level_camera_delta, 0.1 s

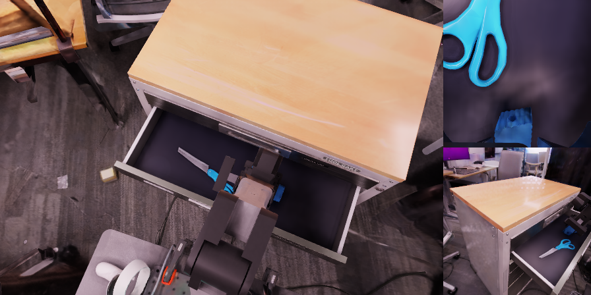R 139 938 218, 12 94 30, 37 -33 87, 58. Camera 763, 0 94 34, 100 0 0

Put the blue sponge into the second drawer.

R500496499500500500498
